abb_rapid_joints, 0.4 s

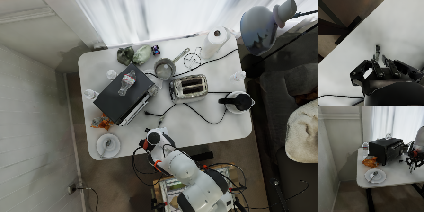R joints 14 20 11 -142 -14 163 78, 415 220 29, 0 0 -100, 65 76 0, 28. Camera 502 172 1474, 7 -2 -100, -20 -98 0
MoveAbsJ [13.8,20.1,11.2,-142.5,-14.3,162.6,78.5], vmax, fine, tool0;
g_MoveTo 27.6;

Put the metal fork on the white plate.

MoveAbsJ [14.0,20.1,10.9,-143.2,-14.9,163.7,79.2], vmax, fine, tool0;
g_MoveTo 27.7;
